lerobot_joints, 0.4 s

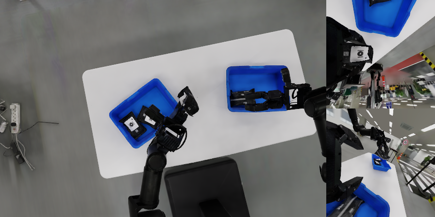R joints -34 -36 16 -76 -41 70 64, 485 -159 215, 12 91 -40, 44 -41 -80, 98. L joints -20 24 -18 -100 115 28 51, 554 86 211, 61 -47 -63, 35 -56 75, 66. Camera 459 209 1233, 7 -1 -100, -21 -98 0
{"right_j1.pos": -34.2, "right_j2.pos": -35.6, "right_j3.pos": 16.3, "right_j4.pos": -76.3, "right_j5.pos": -40.6, "right_j6.pos": 70.4, "right_j7.pos": 63.5, "right_grip.pos": 95, "left_j1.pos": -19.9, "left_j2.pos": 24.5, "left_j3.pos": -18.0, "left_j4.pos": -100.2, "left_j5.pos": 115.1, "left_j6.pos": 27.8, "left_j7.pos": 50.5, "left_grip.pos": 63}

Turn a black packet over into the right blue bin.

{"right_j1.pos": -26.2, "right_j2.pos": -23.4, "right_j3.pos": -6.1, "right_j4.pos": -81.8, "right_j5.pos": -52.1, "right_j6.pos": 86.9, "right_j7.pos": 44.8, "right_grip.pos": 95, "left_j1.pos": -17.9, "left_j2.pos": 23.0, "left_j3.pos": -16.4, "left_j4.pos": -98.3, "left_j5.pos": 119.4, "left_j6.pos": 31.6, "left_j7.pos": 37.8, "left_grip.pos": 47}
